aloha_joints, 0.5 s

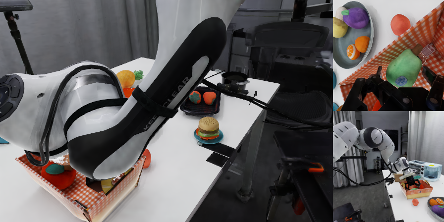R joints 14 52 -7 -82 -32 121 3, 690 -19 52, -5 -55 -83, -46 75 -47, 88. Camera 464 398 458, 12 -86 -49, -99 -13 -3
[0.240, 0.911, -0.129, -1.423, -0.561, 2.117, 0.056, 1.00]

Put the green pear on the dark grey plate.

[0.239, 0.909, -0.128, -1.427, -0.561, 2.117, 0.056, 0.55]
